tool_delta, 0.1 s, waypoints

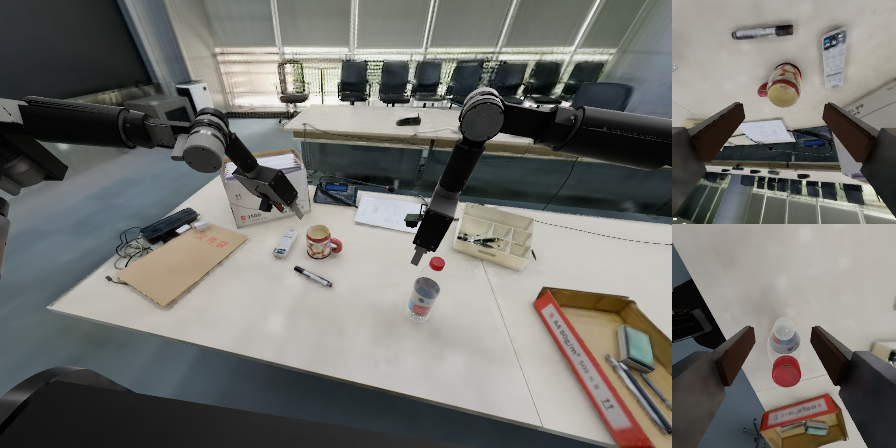R 191 390 365, -7 100 4, 49 0 87, 50. L -134 393 528, 33 90 28, -81 12 58, 71. Base. Head 7 40. Camera 627, 0 64 77, 100 0 0

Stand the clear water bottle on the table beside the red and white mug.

R470505477500500500501 L499480480504492508501 B500500500 E500499
